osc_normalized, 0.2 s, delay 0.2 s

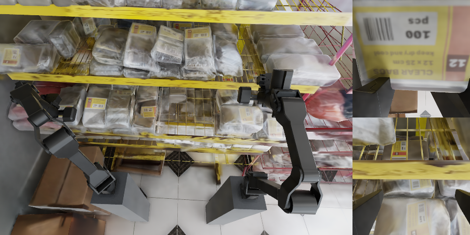R 326 -311 294, 79 -1 -62, -1 -100 -1, 86. L 261 547 146, 24 -1 -97, 2 -100 1, 57. Camera -191 0 867, 56 2 -83, 3 -100 0

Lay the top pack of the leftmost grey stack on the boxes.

[0.000, 0.000, 0.000, 0.000, 0.000, 0.000, -1.00, -0.329, 0.005, 0.007, -0.004, -0.008, 0.001, 0.61]
